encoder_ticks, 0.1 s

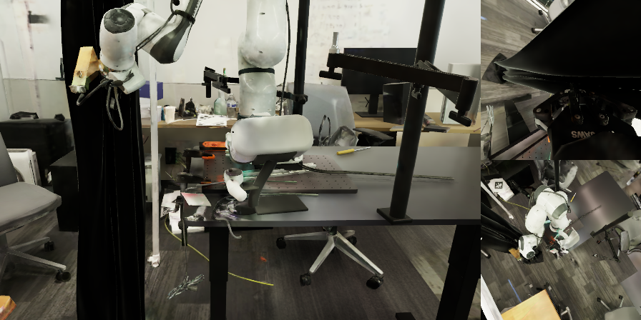R joints 9 -7 4 -154 -66 132 -121, 436 -33 219, 31 -64 -70, 0 -74 68, 0. Camera 75 1127 435, -2 -95 -32, -100 2 0
2151,1967,2094,300,1292,3550,667,0

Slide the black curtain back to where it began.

2074,1938,2015,272,1186,3614,642,0
